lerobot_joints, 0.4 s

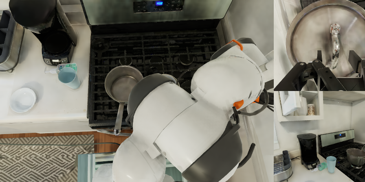R joints -11 19 -44 -117 18 130 -55, 354 -467 185, 1 0 -100, 16 99 0, 52. Camera 102 -12 971, 32 -1 -95, -3 -100 0
{"j1.pos": -11.3, "j2.pos": 18.8, "j3.pos": -43.8, "j4.pos": -117.2, "j5.pos": 17.8, "j6.pos": 130.1, "j7.pos": -55.1, "grip.pos": 59}

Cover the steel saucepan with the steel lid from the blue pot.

{"j1.pos": -11.4, "j2.pos": 19.2, "j3.pos": -43.5, "j4.pos": -117.3, "j5.pos": 17.8, "j6.pos": 130.6, "j7.pos": -55.0, "grip.pos": 60}
